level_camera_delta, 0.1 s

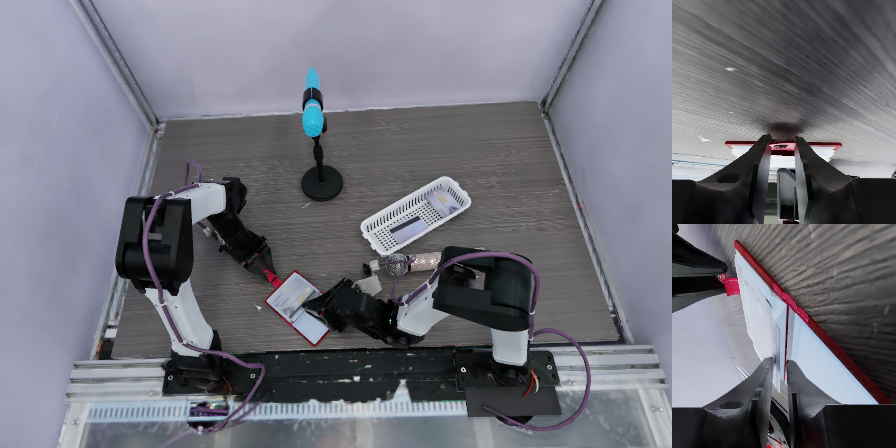R -104 934 338, -65 52 55, 40 85 -33, 9. L -213 938 424, 25 94 -23, 66 1 75, 19. Camera 953, -4 86 51, 100 5 0

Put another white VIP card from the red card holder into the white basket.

R500500500500500500491 L500500500500500500481
